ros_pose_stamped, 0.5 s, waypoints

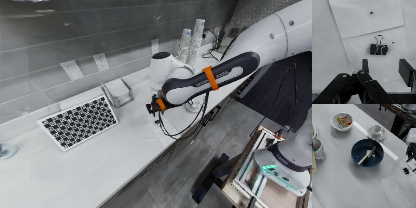R 560 340 88, -2 2 -100, 35 94 1, 48. Camera 274 599 601, 51 -43 -74, -63 -78 1
pose: {position: {x: 0.5596, y: 0.3396, z: 0.0883}, orientation: {x: -0.179, y: -0.984, z: -0.007, w: 0.011}}
gripper: {position: 0.0484}

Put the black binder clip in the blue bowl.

pose: {position: {x: 0.5584, y: 0.3424, z: 0.0177}, orientation: {x: -0.235, y: -0.972, z: -0.001, w: 0.002}}
gripper: {position: 0.0480}
